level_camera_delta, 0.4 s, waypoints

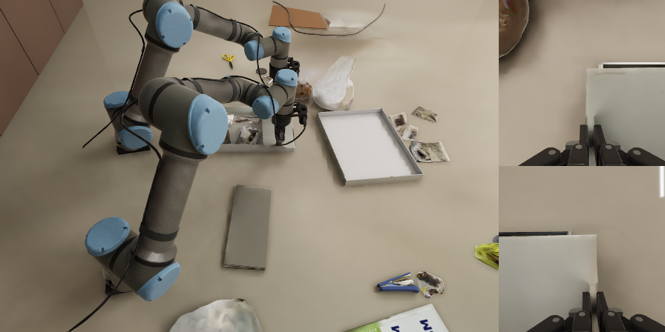R 123 893 916, 1 100 0, -1 0 -100, 9. L 126 890 1224, 0 100 0, -1 0 -100, 9. Camera 977, 0 75 66, 100 0 0

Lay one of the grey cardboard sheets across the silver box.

R500508500500500500491 L499507500500500500491
